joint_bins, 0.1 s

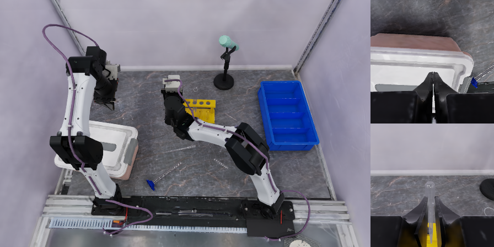R joints 53 121 88 38 53 -3, 449 74 236, 100 2 4, 2 -100 -2, 9. L joints 1 105 119 -91 1 5, 335 311 247, 24 -1 -97, -7 -100 0, 0. Camera -154 -13 967, 50 4 -87, 3 -100 -4

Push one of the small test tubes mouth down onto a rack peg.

128 133 128 138 128 122 0 128 128 128 128 128 128 0
